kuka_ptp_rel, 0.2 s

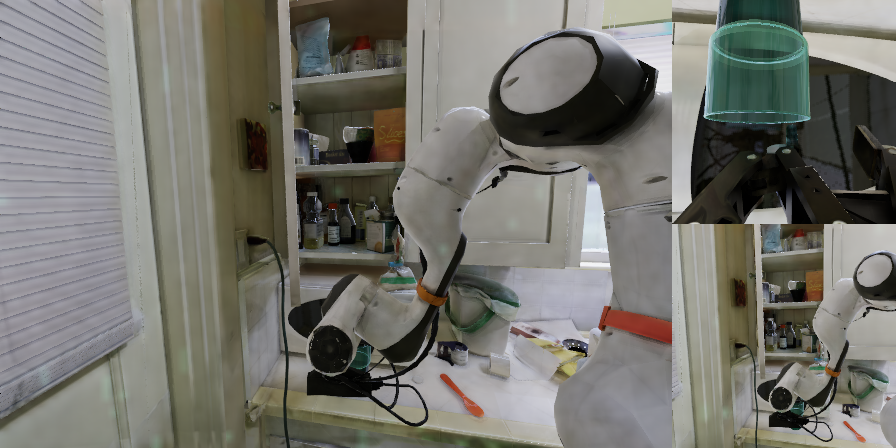R joints -34 13 49 -141 -117 126 145, 584 23 161, 74 -50 -46, 56 83 1, 46. Camera 14 369 552, 85 -51 -11, -52 -86 -1

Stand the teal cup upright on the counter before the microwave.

PTP_REL {A1 1.11, A2 -5.14, A3 1.90, A4 -2.91, A5 4.43, A6 1.52, A7 0.41}
GRIP(86.6)
